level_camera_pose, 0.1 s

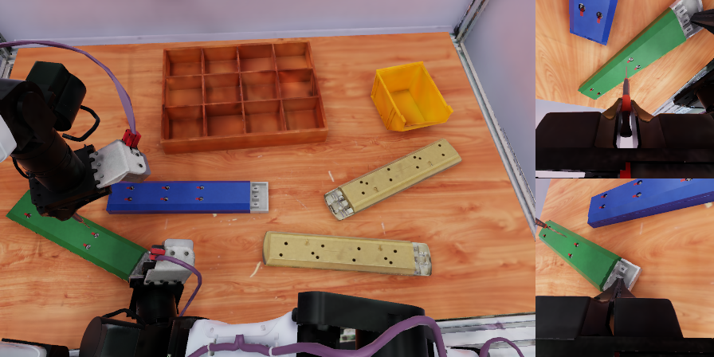R -195 670 164, -29 39 87, 90 41 11, 0. L -306 568 238, 0 100 -1, 38 -1 -92, 13. Camera 697, 2 89 46, 100 -2 0
R451667291471539587590541511000 L423642309500600499538499408013

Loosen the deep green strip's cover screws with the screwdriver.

R454674290473545585594533513000 L413641312499600500529500404000
